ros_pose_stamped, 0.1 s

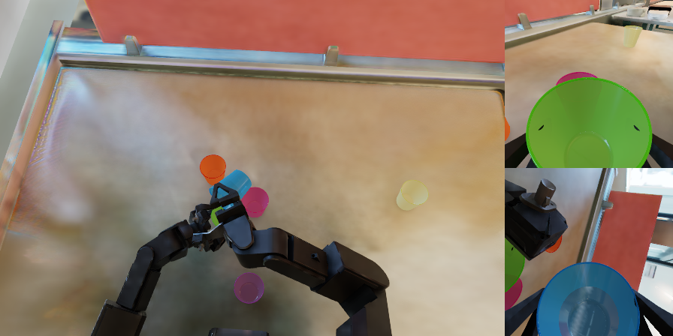R 433 74 256, 82 42 -38, 29 26 92, 78. L 426 71 112, 55 -79 -25, -82 -57 1, 72. Camera 78 -18 1194, 42 3 -91, 7 -100 0
right_pose: {position: {x: 0.4326, y: 0.0745, z: 0.2562}, orientation: {x: 0.398, y: 0.729, z: 0.461, w: 0.314}}
right_gripper: {position: 0.0780}
left_pose: {position: {x: 0.4264, y: 0.0708, z: 0.1122}, orientation: {x: 0.703, y: -0.363, z: 0.542, w: 0.284}}
left_gripper: {position: 0.0723}

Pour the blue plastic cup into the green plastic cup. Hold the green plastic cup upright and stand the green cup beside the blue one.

right_pose: {position: {x: 0.4416, y: 0.0629, z: 0.2504}, orientation: {x: 0.467, y: 0.700, z: 0.491, w: 0.227}}
right_gripper: {position: 0.0737}
left_pose: {position: {x: 0.4264, y: 0.0707, z: 0.1122}, orientation: {x: 0.702, y: -0.363, z: 0.542, w: 0.285}}
left_gripper: {position: 0.0688}
